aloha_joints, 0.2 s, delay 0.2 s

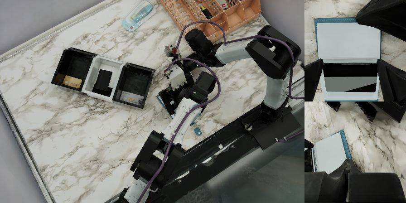R joints 18 113 48 14 -61 -15, 303 -57 22, 4 93 -36, 84 -23 -50, 0. L joints -64 114 80 -41 -30 -62, 235 -37 37, 55 3 -83, 2 -100 -2, 84. Camera 49 195 1062, 22 -14 -97, -53 -85 0
[-1.122, 1.996, 1.393, -0.711, -0.530, -1.074, 0.97, 0.320, 1.968, 0.846, 0.242, -1.068, -0.268, 0.00]

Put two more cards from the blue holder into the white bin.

[-1.121, 1.992, 1.345, -0.575, -0.665, -1.011, 0.90, 0.319, 1.975, 0.843, 0.226, -1.048, -0.277, 0.00]
